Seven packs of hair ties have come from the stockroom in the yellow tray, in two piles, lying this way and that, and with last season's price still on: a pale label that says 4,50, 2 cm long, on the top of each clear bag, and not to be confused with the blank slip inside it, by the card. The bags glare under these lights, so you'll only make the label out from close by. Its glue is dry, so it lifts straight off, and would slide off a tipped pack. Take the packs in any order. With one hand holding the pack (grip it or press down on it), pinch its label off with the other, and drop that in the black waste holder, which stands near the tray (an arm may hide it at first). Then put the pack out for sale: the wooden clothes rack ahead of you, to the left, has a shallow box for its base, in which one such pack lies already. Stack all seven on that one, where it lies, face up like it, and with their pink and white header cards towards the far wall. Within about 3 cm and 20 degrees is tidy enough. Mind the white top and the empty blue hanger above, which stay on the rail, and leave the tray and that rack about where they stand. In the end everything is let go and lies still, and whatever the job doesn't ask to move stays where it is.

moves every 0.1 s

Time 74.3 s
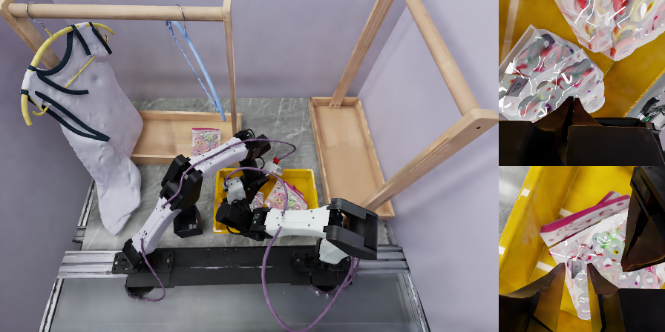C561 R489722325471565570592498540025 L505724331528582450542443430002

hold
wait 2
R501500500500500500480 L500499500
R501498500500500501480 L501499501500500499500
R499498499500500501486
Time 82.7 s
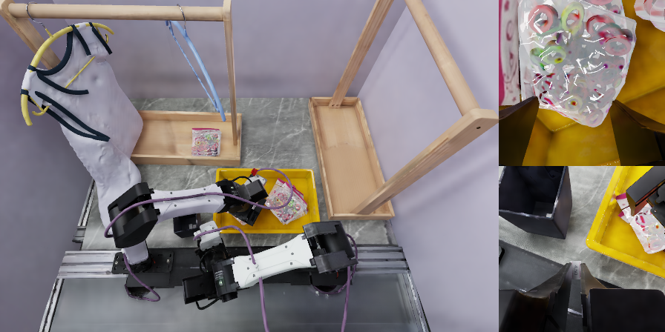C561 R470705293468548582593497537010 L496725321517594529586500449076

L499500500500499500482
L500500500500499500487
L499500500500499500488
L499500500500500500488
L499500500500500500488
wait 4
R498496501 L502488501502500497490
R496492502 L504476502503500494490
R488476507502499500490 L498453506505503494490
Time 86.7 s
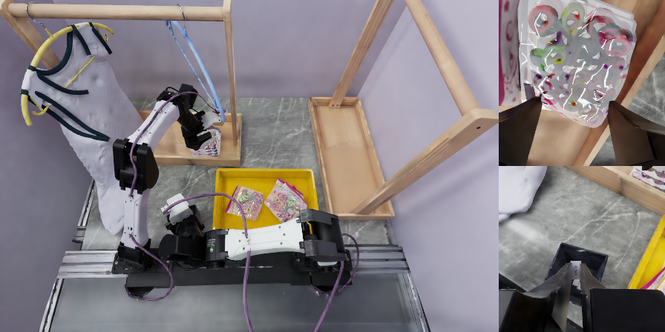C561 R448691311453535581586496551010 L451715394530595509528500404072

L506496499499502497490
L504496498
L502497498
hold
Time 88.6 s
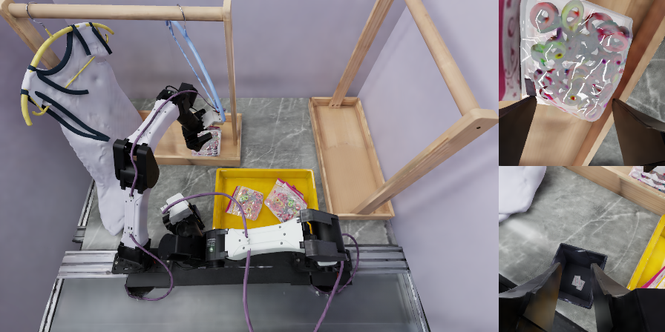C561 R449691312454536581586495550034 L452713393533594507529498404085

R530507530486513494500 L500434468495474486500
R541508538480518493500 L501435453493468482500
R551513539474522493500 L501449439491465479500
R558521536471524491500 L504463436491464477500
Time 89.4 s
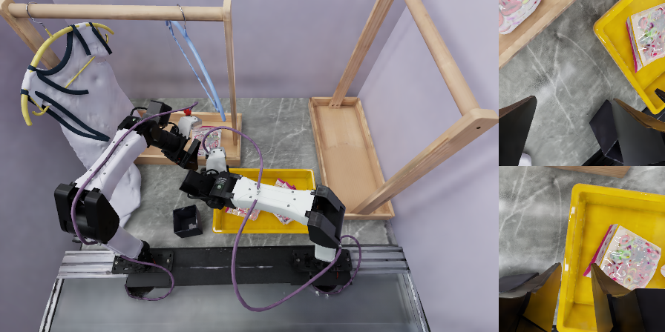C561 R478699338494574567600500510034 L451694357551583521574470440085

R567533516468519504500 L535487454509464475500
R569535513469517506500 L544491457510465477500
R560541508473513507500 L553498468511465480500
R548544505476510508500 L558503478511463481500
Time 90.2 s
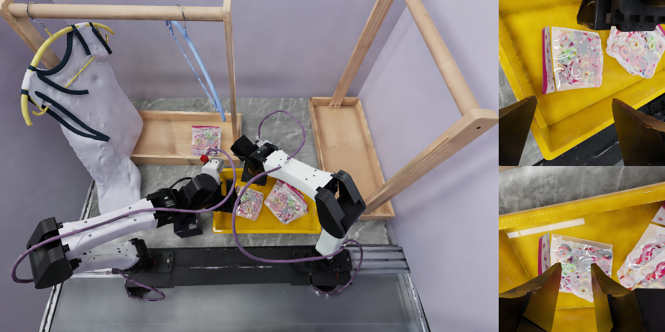C561 R505716348500594535598508480034 L487702326551566555586459470085

R499525490493497498500 L551526523513467486500
R501521490494498498500 L539524524513471486500
R503516491496498498500 L522512524511478487500
R503515491496498498500 L511506521509483490500
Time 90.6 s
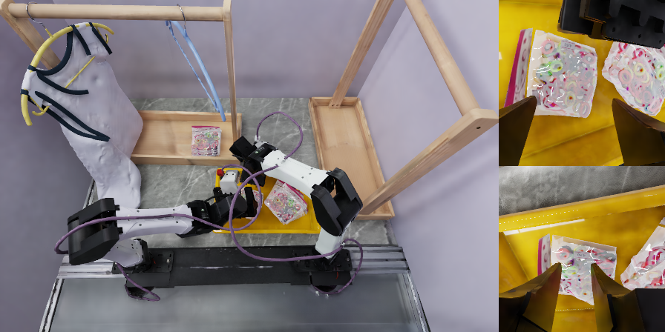C561 R505718348499594533598508481034 L499715328541561568589458484085

R504515490496498498500 L503500517507488492500
R504514490496498498500 L500499513506491495500
R504512492496499498500 L499499510505493496500
R501508495497499498500 L498499508504494497500
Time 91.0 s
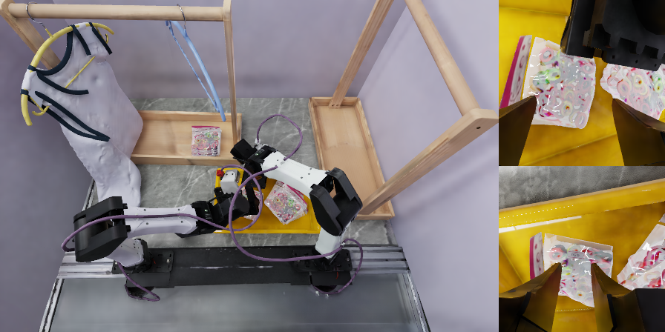C561 R506721346500595530598506481034 L500715330539559571589456488085

R500504498 L498498508504495497500
R500502499 L498497507504495497500
L498497507504495497500
L498497507504495497500
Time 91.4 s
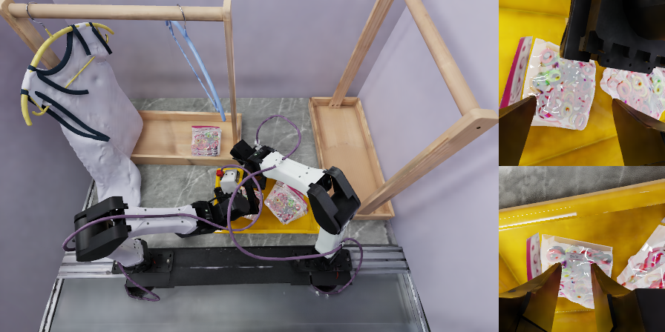C561 R506722346501596529598505482034 L500715331538558572589455489085

L498498506504496497500
L497501504503497498500
L496503501
L497504499
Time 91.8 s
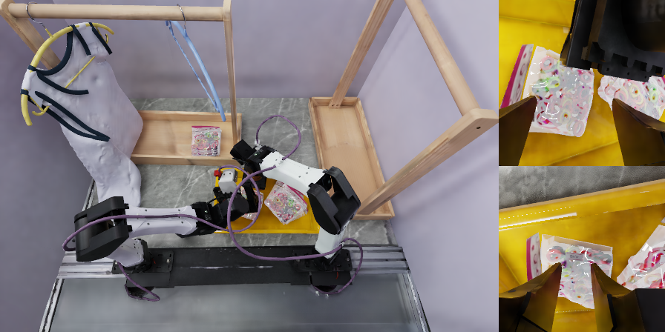C561 R506722346501596529598505482034 L500714332538555575588453490085

L498503499
R499498501 L499502499
R499498501 L499502499
R499498501 L499502499
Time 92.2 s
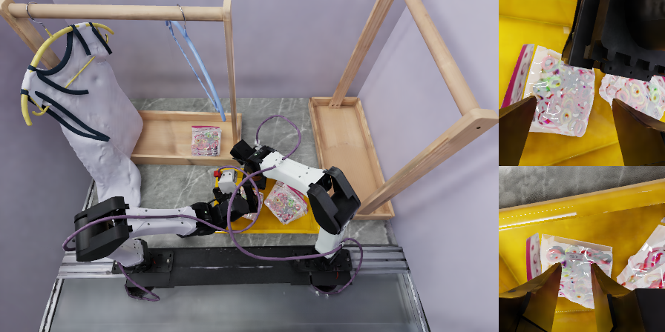C561 R506722346501596529598505482034 L500714332537554575588453490085

R499498501
R499498501
R495502501 L500504500500501499460
R491506501499501499500 L500506501501501497460
R493510500498501498500 L500508501500501497460
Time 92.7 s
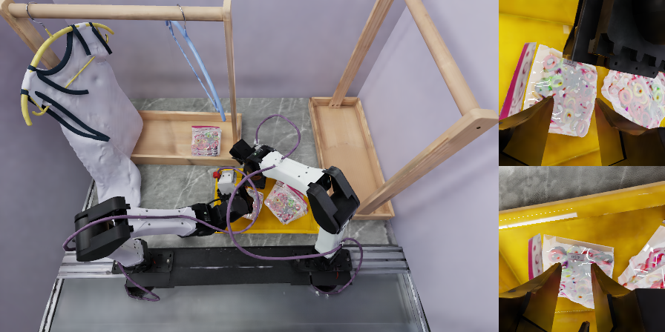C561 R505722346501596529598504482034 L499716332538554575588453490045

R495514498497500497500 L502507501500501498460
R499511497498501498500 L504506501499501500463
R500506497 L503508501499501501479
R499503498 L502507500
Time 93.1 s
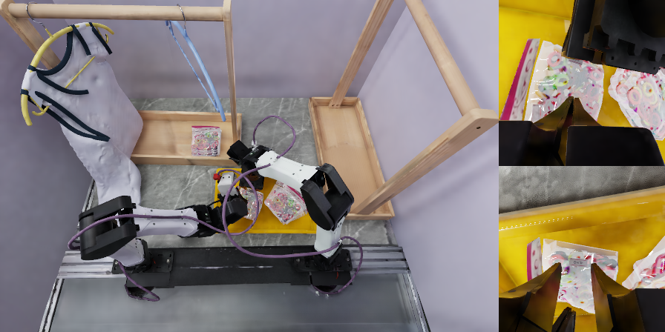C561 R504725346503596527598502482034 L498720332537555575588454490002

R499502498 L502506500
R499502498 L502505500499501501500
R499502498 L501506500
R499502498 L500508500499501502500
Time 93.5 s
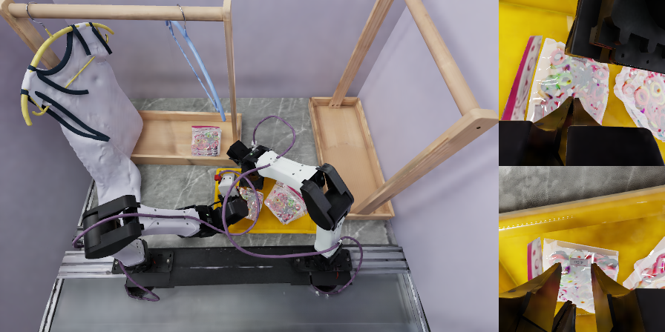C561 R504725346503596527598502482034 L498722332536556575589456491002

R500502498 L500508500499501502500
R501502499 L501507500
R501502499 L501504500
R502502499
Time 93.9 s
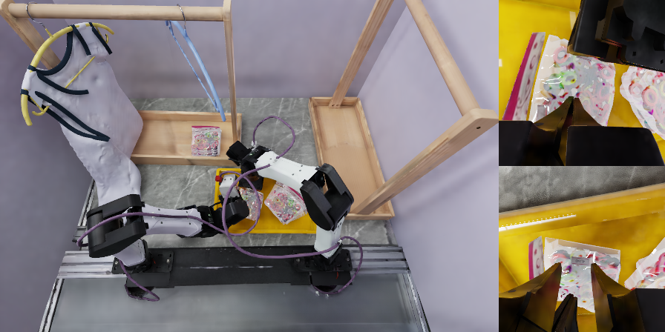C561 R504725346502596527598503481034 L498724332535557574590457491002

R502502499
R502502499
R502502499
R502502499
R502502499
R502502499
R502502500
hold
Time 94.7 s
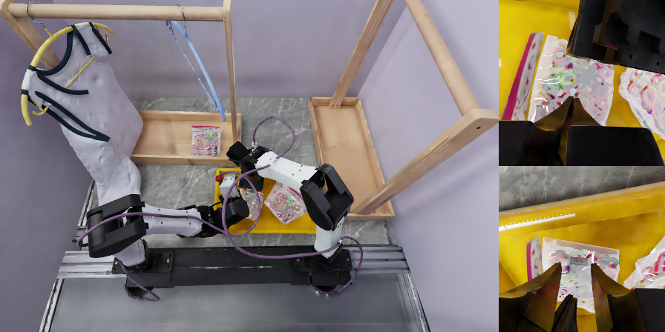C561 R504725345503596526598502481034 L498724332535557574590457490002

hold
hold
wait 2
R501503500500500499500 L498502501499500501500
R501506500499500498500 L497504502499500502500
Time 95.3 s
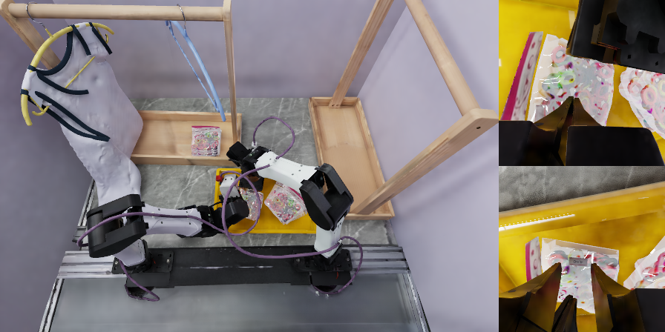C561 R504725345504596526598501481034 L498724332536557574590457490002

R501508499498500498500 L496507501
R501509499498500498500 L496509500499500503500
R500505500 L497509499499500503500
R499504500 L498507499
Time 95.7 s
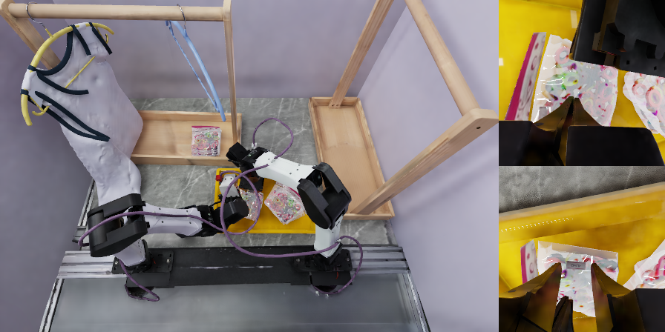C561 R505727345505597525598500481034 L498725332535558573590458490002

R499504500 L499505499
R499504500 L499504499
R500504500 L499504500
R500504500 L499504499
R500504500 L499503499
R500503500 L499503500
R500503500 L499503499
R500503500 L499503500
R500503500 L499502500
R500503500 L499502500
R500503500 L499502500
R500503500 L499502499
R500503500 L499502500
R500503500
R500503500
R500503500
R500503500
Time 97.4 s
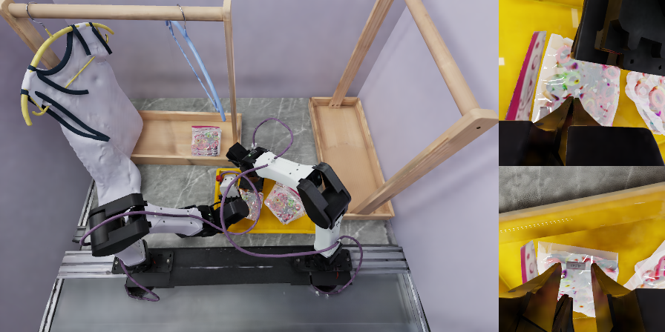C561 R505727345505597525598500481034 L498726332535559573590459490002

R500500500500500500477 L500500500
R500497500501500501477 L500500500500500500500
R500497500502500501482 L500499500
R499497500501500501491
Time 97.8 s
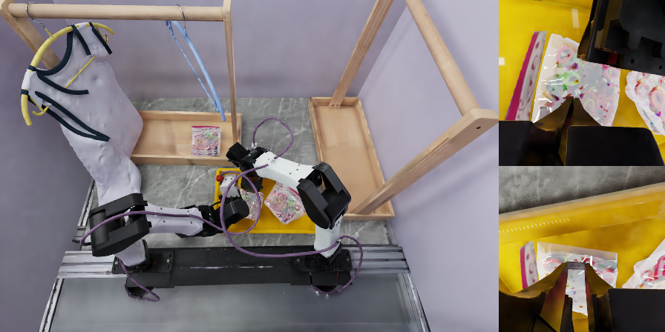C561 R505727345505597525598499481020 L498726332534559573591459490002

R500497500501500501491
R499497500501500501491
R499497500
R499497500
R499497500
R500497500
R500497500
R500497500
R500497500
R500497500
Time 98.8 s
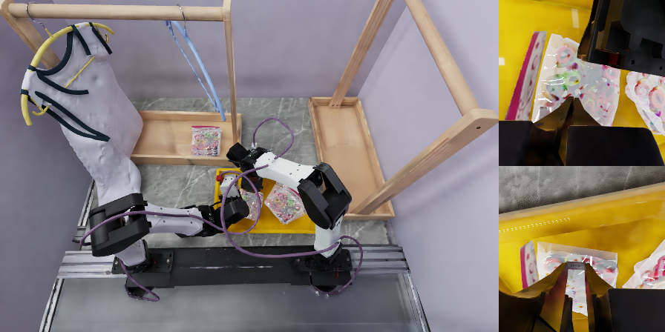C561 R505727345505597526598500481020 L498726332534559573591459490002

R500497500
R500497500
R499498500
R500498500
R500498500
R499498500
R499498500 L501495500500500498500
R499498500 L502490500501500497500
R497486503503500504490 L504473501503500492500
R495474505506500507490 L507456502504500487500
R502454514502501505490 L510454498498501493500
R509440522496501503490 L515457495491501498500
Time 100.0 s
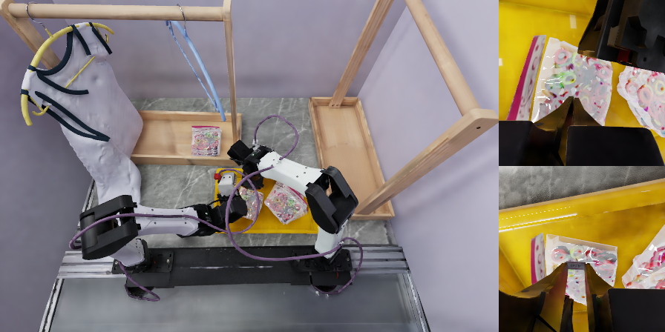C561 R504719347501596529598505481020 L498720332535559573590458490002

R523442539488501500490 L518472492484502507500
R536453550482500498490 L516487490480502514500
R543486547476498495490 L508508487478503521500
R541510536473494494490 L501523484478504527500
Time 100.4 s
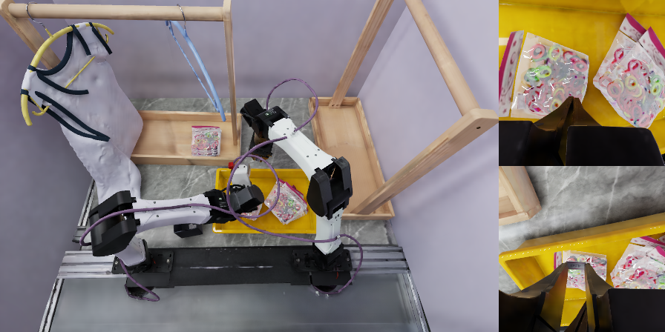C561 R512702367501597525596506474020 L505715330528574561595469493002

R528518516476492496490 L497523483482504526500
R517514506481492499490 L498516485486503522500
R507505497488493501490 L499507489491502514500
R502501497492495502490 L501500491495502507500
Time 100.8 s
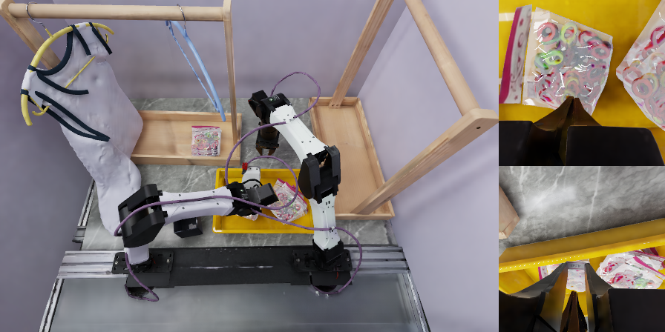C561 R518705371503599510598499478020 L503722327510586549600492494002

R501503497494497502490 L502496494498501502500
R500505499495498502490 L506493497
R500505500496498502490 L510492499500501496500
R500505501496499502490 L513492500501501495500
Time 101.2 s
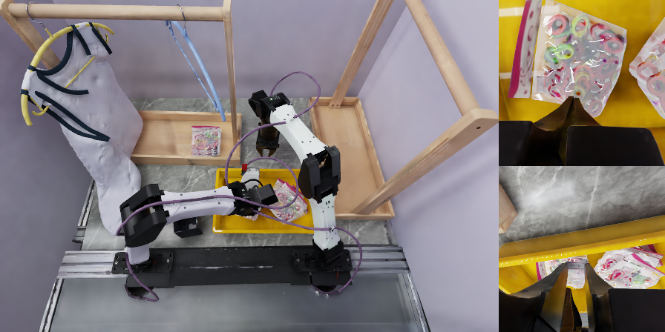C561 R518705370503600508598499480020 L501722326506588547600496494002

R500505502496499502490 L513492500501501495500
R500504502 L512492501501501495500
R501503501 L510494501501500496500
L507497501501500497500
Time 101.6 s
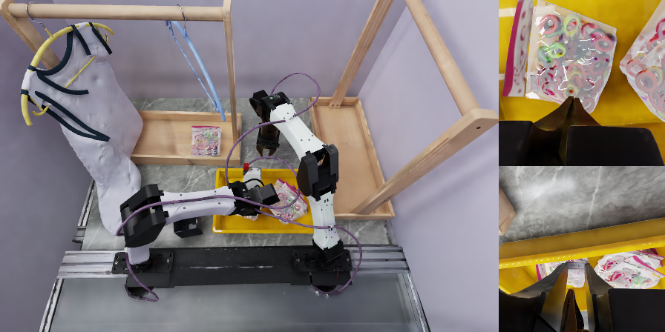C561 R518706371501600505598500480020 L503721326508588548600494493002

L505498501
L503498501
L502499501
hold
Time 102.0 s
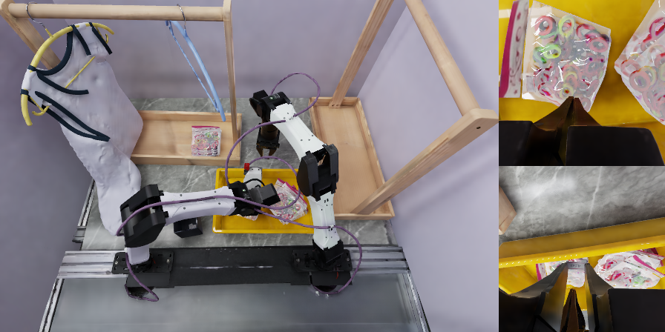C561 R518706371501600505598500480020 L504721326510587548599493493002

hold
hold
hold
L499503500500500501540
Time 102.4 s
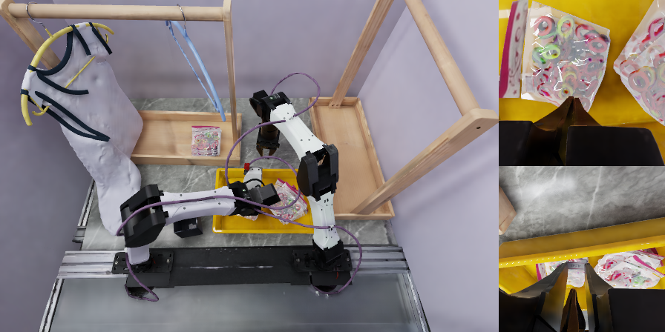C561 R518706371501600505598500480020 L504721326510587548599492493007

L498506499500499502540
L498507499499499502540
L498510499499499503540
L497512499499499503540
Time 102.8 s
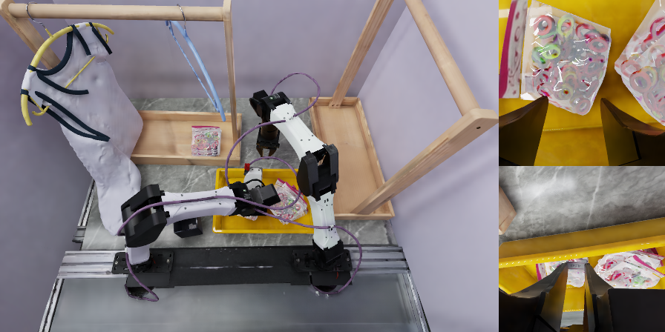C561 R518706371501600505598500480020 L504722326509587548600493493069

L497512499499499503526
L498509499499500502505
L498506499
L498505499
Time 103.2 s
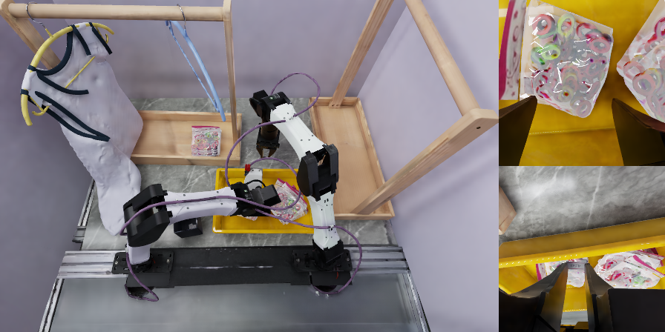C561 R518706371501600505598500480020 L504723326509588547600494493084

L497506499
L497506499
L497506499
L497505499
L497504499
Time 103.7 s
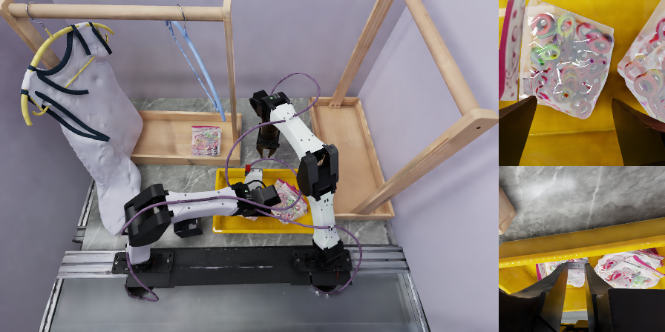C561 R518706371501600505598500480020 L504724326508588547600494493084

L497503499
L498502499
L498502499
L498502499
L498502499
L498502499
L498502499
L498502499
L498501499
hold
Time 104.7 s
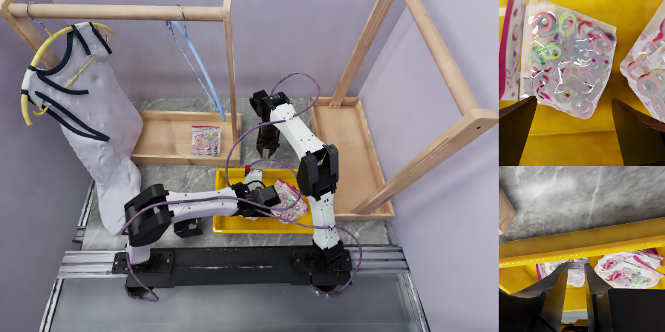C561 R518706371501600505598500480020 L504724326508588547600495493084

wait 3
L498504500500499502500
L498508500
L497510500499499503500
L497508500
L498506500500499502500
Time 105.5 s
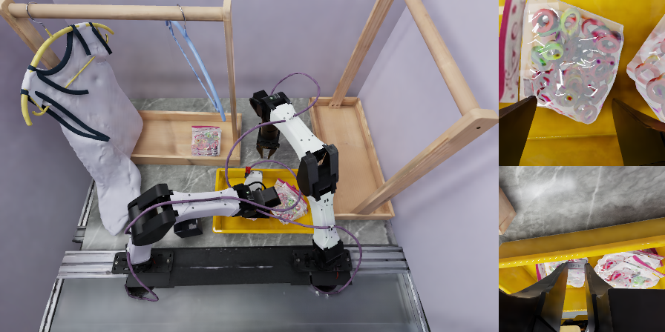C561 R518706371501600505598500480020 L503727325505589546600498493084

L498506500500499502500
L498508500500499503500
L497510500499499503500
L498506500
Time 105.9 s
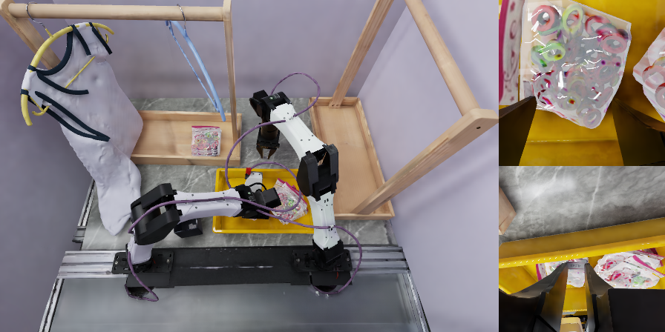C561 R518706371501600505598500480020 L502730325503589545600500493084

hold
hold
hold
hold
L500499500501500500476
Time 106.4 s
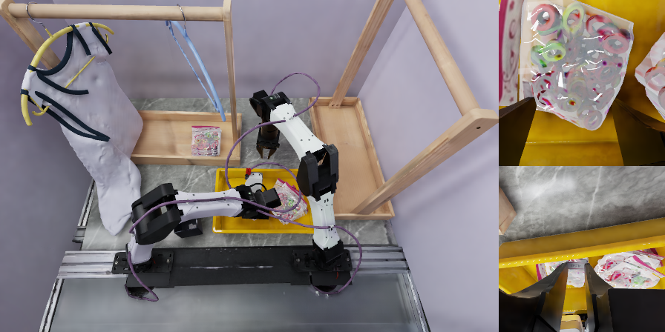C561 R518706371501600505598500480020 L502730325503589545600500493081

L500499501501500500476
L500499500501500500482
L500499500501500500487
L500499501501500500488
L499499501501500500488
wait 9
R500499499 L502487502501500497490
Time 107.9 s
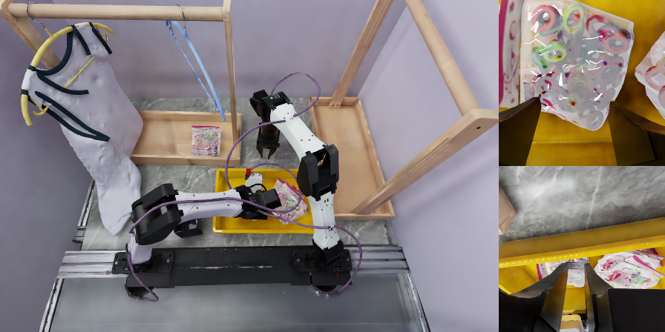C561 R518706371501600505598500480020 L502730325503589546600500493073

R501499498 L505475502502500494490
R507490489503499500490 L501452503504507494490
R513482480506497500490 L497429505506514494490
R519467465512495500490 L483417511508521496490
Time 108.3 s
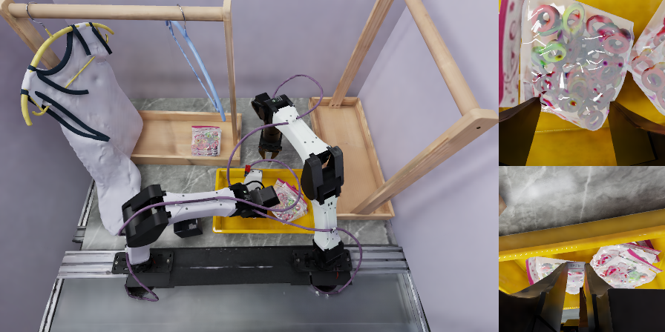C561 R521704365502600506598499481020 L502720325509587548599496487073

R521454459518492501490 L471415516509526497490
R509452451523490502490 L455429524509529499490
R494455447524488502490 L444445527507532501490
R468470448524486501490 L439461528505535502490
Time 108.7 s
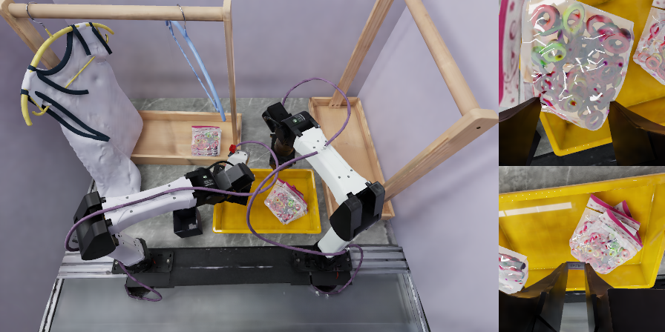C561 R525687346498596528600505492020 L486698334522582553594496467072

R451483453523488500490 L444467529504538500490
R438496462523491499490 L448472531503540499490
R432503469523495500490 L451475532503541498490
R428506476525498501490 L454479534502542498490
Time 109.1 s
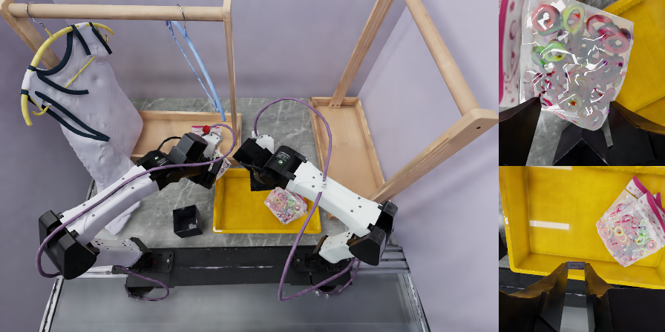C561 R507683329490588547599504512020 L463690347531582548584499446072

R426506480526501502490 L454483535501543499490
R423510484526502501490 L460484541499542499490
R420513486526503501490 L467483551500542499490
R416509487526504503490 L485492562500540499490
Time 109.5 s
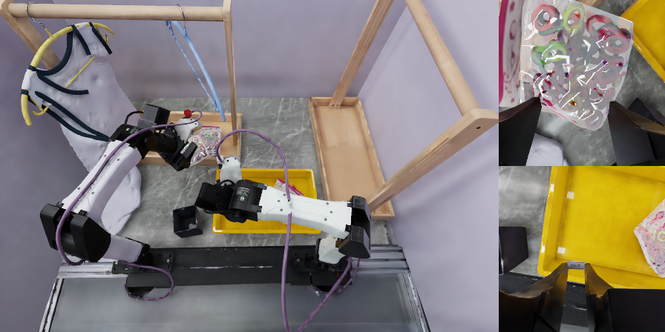C561 R485687319488576564598498520020 L444689363538586535567501426072

R415504487526504505490 L496502565499538500490
R417503486524504506490 L515512566499535499490
R421506486523503505490 L526519566500531499490
R434507488519503503490 L529528554500526499490
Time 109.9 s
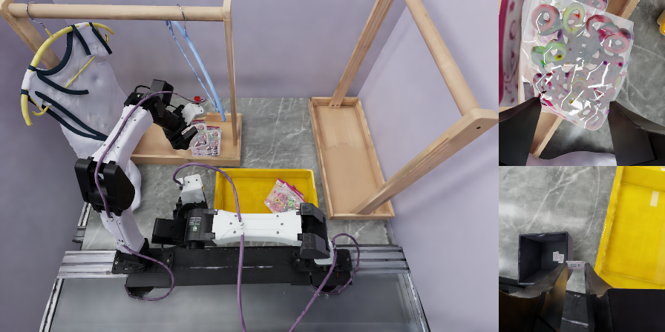C561 R458689313483561577598499521020 L444696385539589521545502411072

R445508490517503501490 L530534544500522498490
R468506496512503500490 L526532525500517497490
R486505500509503498490 L522527514500513496490
R499504503507503497490 L517515508501509495490
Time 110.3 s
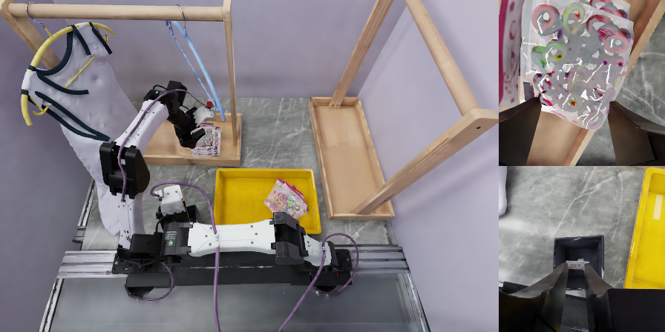C561 R448690310483554582598500520020 L449708392538592513533500405072

R499503503506503498490 L514509508501506494490
R498504502505502498490 L512508506500505494490
R497506501504501498490 L511508504499504494490
R497507500503501498490 L511506504499504494490
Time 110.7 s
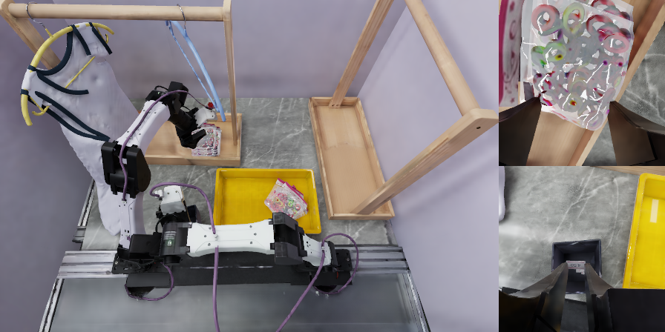C561 R448690311485552584598499519020 L449710393538592513531501405072

R497507499 L512503504500504494490
R498503498 L512502504500504494490
L512502504500503494490
R500498500 L511501504500503494490
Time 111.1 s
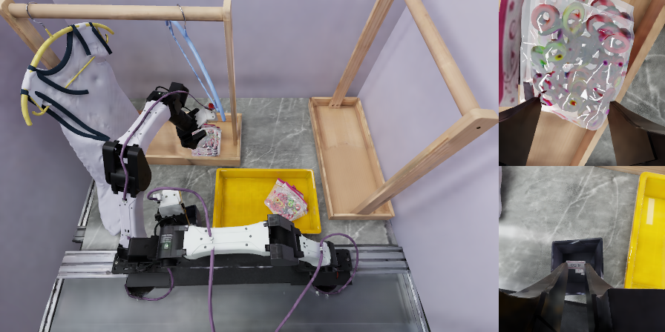C561 R448692311486551585598497518020 L449711393539591512530500405072

R500498501 L510498503500502494490
L507497502500502496490
L505496502500501497490
L503496501
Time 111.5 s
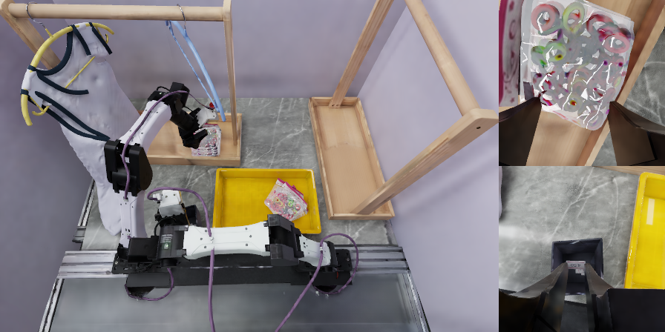C561 R448692311486551585598497518020 L452711394543590511528499404072

L501496500
L500497498
L499497498
L499498498
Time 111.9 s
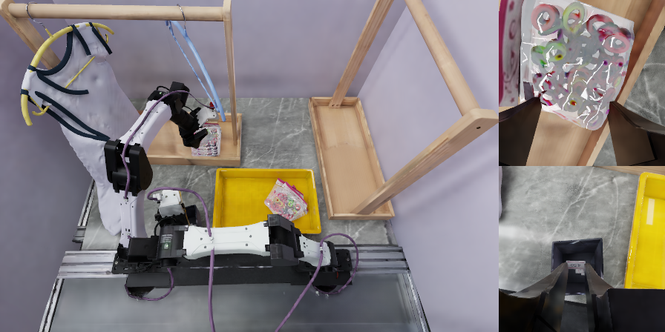C561 R448692311486551585598497518020 L452711394543589511528498404072

L499498499
L499498499
L499498500
L499498500
L499498500
L500498500
L500498500
L500498500
L499498500
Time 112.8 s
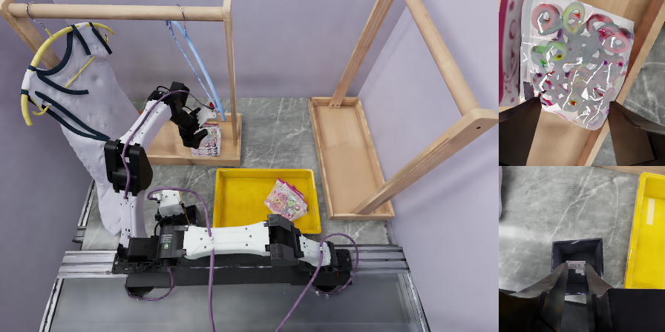C561 R448692311486551585598497518020 L452711394543590510528498404072

R501499499500500500514 L499498500501500500514
R501499499500500500507 L499498500501500500514
R501499500500500500505 L500498500501500500512
hold
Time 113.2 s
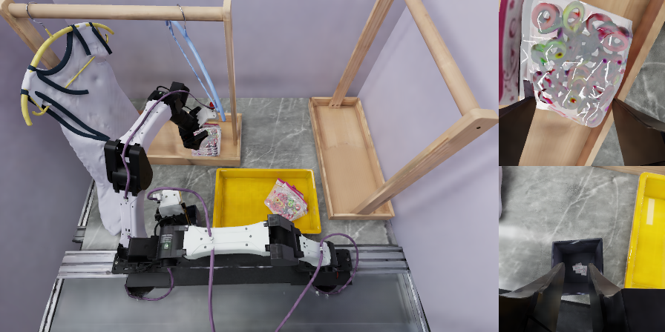C561 R448692311486551585598497518027 L452711394543590510528498404085

hold
hold
hold
L499486500504500500500
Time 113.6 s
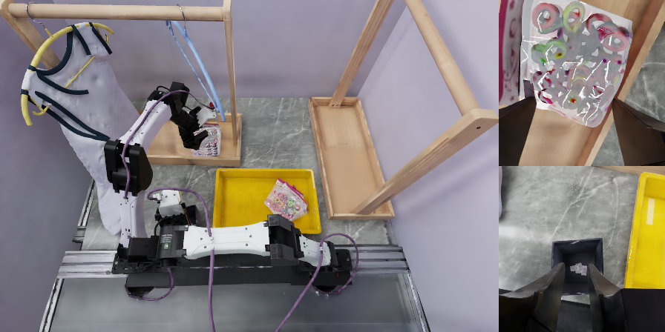C561 R448692311486551585598497518026 L452711394543589511528498404085

L500473501507500499500
R512494501500499500500 L506458488504502493500
R524488503500498500500 L512448476500505488500
R544478506501496501500 L524457456494510482500
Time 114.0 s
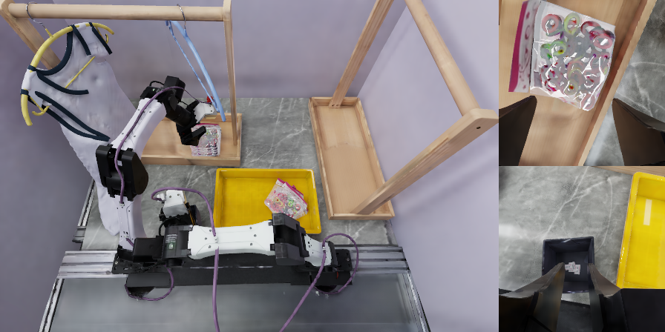C561 R453691311486551585598494519026 L454699391549586515526502403085

R555468507501495503500 L535467440490513478500
R563466510501494504500 L544482431487517476500
R565469512500493504500 L550494425485519475500
R567482513500492502500 L558503431484521475500
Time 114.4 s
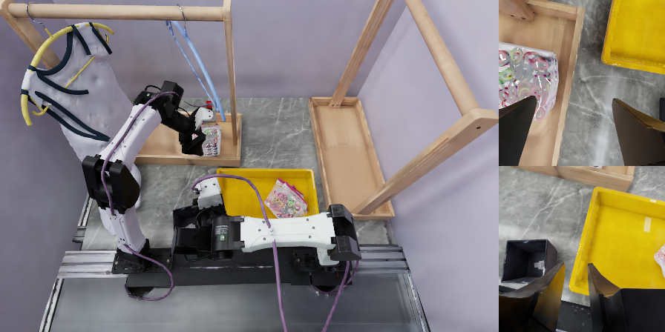C561 R476678314480548585597499524026 L464691372566575499511489401085

R568494512500490500500 L561510436484521475500
R567507510500489499500 L566510445486521476500
R565514510500488499500 L568510450488521476500
R562523509500488499500 L573506455489521479500
